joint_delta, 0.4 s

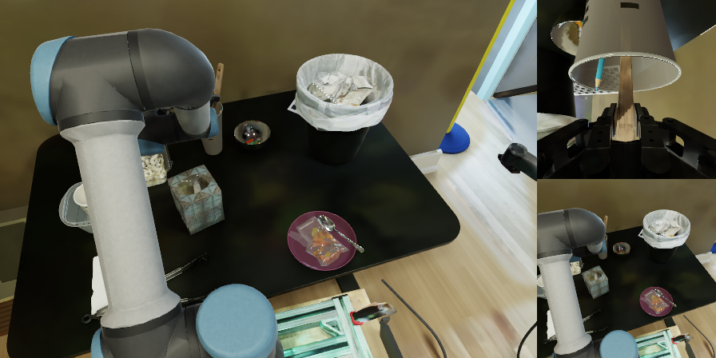R joints -179 -43 96 -185 -141 -140, 728 -41 208, 44 -76 -47, 87 50 0, 19. Camera -201 0 866, 64 -15 -75, -23 -97 0

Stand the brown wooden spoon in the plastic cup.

R500504500495500500485
